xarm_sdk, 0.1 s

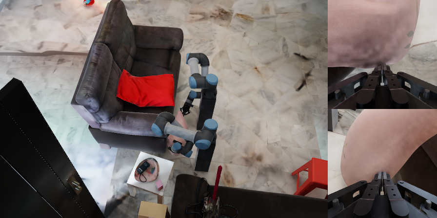R 244 -229 185, 34 81 -48, 91 -16 37, 1. L 308 222 209, 13 -29 -95, -95 24 -20, 1. Camera 253 1661 3057, 6 -56 -82, -99 -10 0
right.set_servo_cartesian([244.4, -229.3, 184.7, 142.0, -52.5, 111.7])
right.set_gripper_position(12)
left.set_servo_cartesian([307.8, 222.2, 208.8, -168.1, -13.9, -107.3])
left.set_gripper_position(13)

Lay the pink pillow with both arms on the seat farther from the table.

right.set_servo_cartesian([240.7, -226.5, 201.9, 138.9, -51.6, 114.1])
right.set_gripper_position(1)
left.set_servo_cartesian([303.5, 216.9, 223.1, -168.0, -14.9, -107.4])
left.set_gripper_position(0)
